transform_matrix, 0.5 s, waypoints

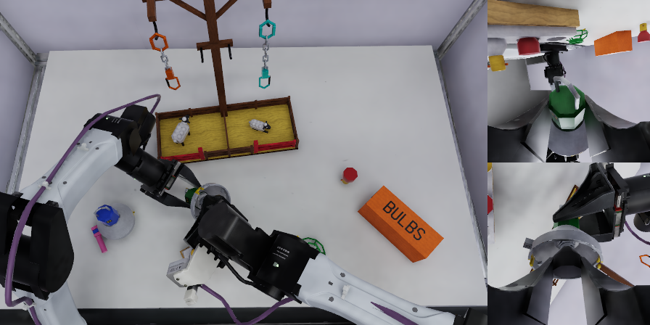R 258 40 183, 42 59 -70, 43 55 72, 32. L 295 79 127, -29 -68 -68, 87 -48 11, 36. Camera 68 -35 899, 37 2 -93, 0 -100 -2
right matrix: -0.800 0.432 0.415 0.258 0.599 0.546 0.586 0.040 0.027 0.718 -0.696 0.183; gripper: 0.032
left matrix: 0.405 0.868 -0.289 0.295 0.555 -0.484 -0.676 0.079 -0.727 0.113 -0.678 0.127; gripper: 0.036

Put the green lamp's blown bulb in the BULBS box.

right matrix: -0.889 0.165 0.427 0.249 0.408 0.710 0.574 0.021 -0.208 0.685 -0.698 0.197; gripper: 0.000
left matrix: 0.399 0.870 -0.290 0.295 0.552 -0.480 -0.681 0.079 -0.732 0.111 -0.672 0.128; gripper: 0.000
